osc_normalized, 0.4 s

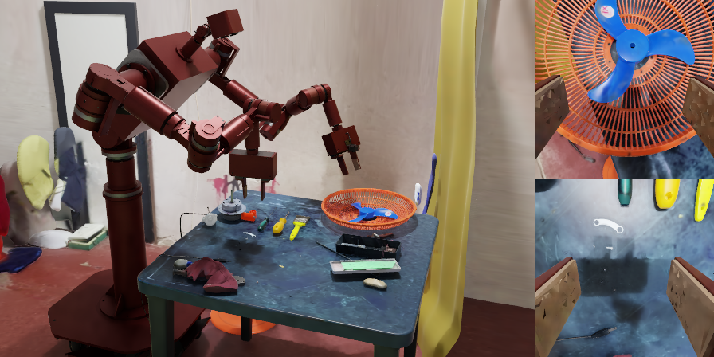R 340 -92 155, 0 7 -100, 100 6 0, 50. L 581 226 167, 41 -17 -90, -38 -93 0, 66. Camera 960 -1679 830, -32 88 -34, 94 34 0

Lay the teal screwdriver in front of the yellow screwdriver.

done
